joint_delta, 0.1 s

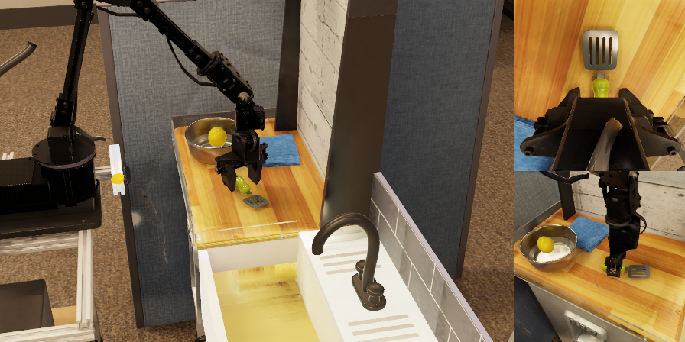R joints -2 16 31 1 44 67, 288 -15 26, -1 1 -100, -94 -34 1, 39. Camera 108 -1022 673, 17 83 -53, 98 -20 0

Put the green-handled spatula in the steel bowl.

R496500499499501501499
